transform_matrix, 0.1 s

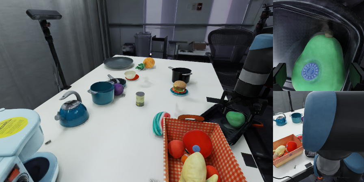R 258 -15 50, 0 0 -100, -95 31 0, 75. Camera 503 538 425, 26 -82 -50, -95 -30 0
matrix: -0.310 -0.951 -0.005 0.258 -0.951 0.310 0.000 -0.015 0.002 0.005 -1.000 0.050; gripper: 0.075

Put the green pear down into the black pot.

matrix: -0.308 -0.951 -0.006 0.258 -0.951 0.308 0.000 -0.015 0.002 0.005 -1.000 0.053; gripper: 0.035
